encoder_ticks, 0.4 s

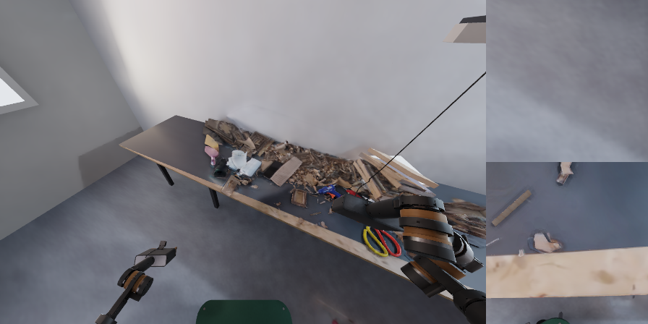R joints 163 -68 37 130 40 -133 -82, 457 -381 152, 35 -19 -92, -48 -88 -1, 72. L joints -85 -90 105 -103 18 46 -21, 444 419 -226, 53 1 -85, 2 -100 0, 72. Base. Camera 228 0 640, 73 0 -69, 0 -100 0
3904,1271,2471,3523,2504,532,1119,72,1080,1021,3240,871,2258,2574,1805,72,0,0,2048

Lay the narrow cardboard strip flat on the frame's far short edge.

3904,1271,2471,3523,2504,532,1119,72,1080,1021,3240,871,2258,2574,1805,72,20,-3,2073
